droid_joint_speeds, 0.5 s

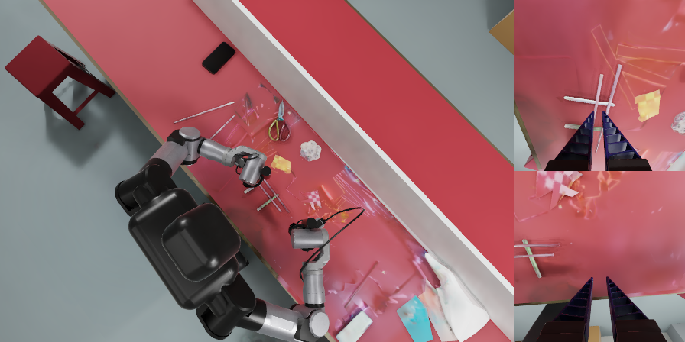R joints -42 -58 46 -112 -63 90 -35, 296 -231 102, 0 0 -100, 0 -100 0, 26. L joints -41 30 -46 -101 44 96 -71, 314 82 66, 1 0 -100, 98 18 1, 17. Camera 211 -63 1498, 9 12 -99, 80 -60 0

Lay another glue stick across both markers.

[0.00, 0.00, 0.00, 0.00, 0.00, 0.00, 0.00, 0.75, 0.43, 0.67, 0.40, -0.27, 0.26, -0.20, -0.20, 0.83]
